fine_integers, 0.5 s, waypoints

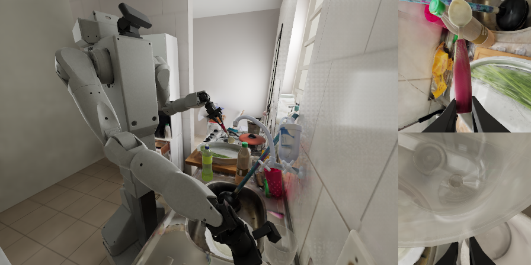R 807 -94 86, 38 37 -85, 69 -72 -1, 10. L 366 390 305, 70 -5 -71, -64 -48 -60, 15. Base. Head 24 58. Camera 883 -434 601, -61 72 -34, 76 65 0
80722,-9369,8558,-26327,-10493,-7522,1010,36625,39003,30473,-22410,13638,-9598,1549,0,0,0,4177,10191

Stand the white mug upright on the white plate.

74850,-7727,9924,-25542,-11627,-6811,0,36623,38995,30466,-22414,13640,-9602,0,0,0,0,4174,10215
